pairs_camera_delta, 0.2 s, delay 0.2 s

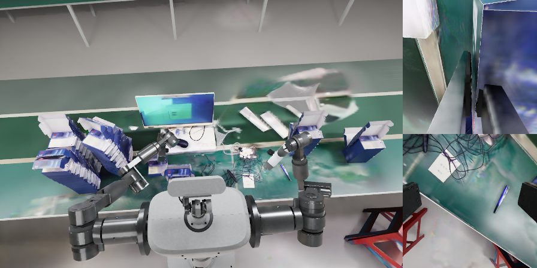R 401 157 1361, 0 34 94, 72 -65 24, 94. L -291 151 1622, -26 50 83, 10 87 -49, 2. Camera 1556, -1 -53 -85

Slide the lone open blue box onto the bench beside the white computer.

R: position x=+0 y=+0 z=+0 rotation rx=+0.1 ry=+0.0 rz=+0.0 grip=-1 | L: position x=+23 y=-9 z=+5 rotation rx=+1.2 ry=+0.6 rz=+1.2 grip=-2
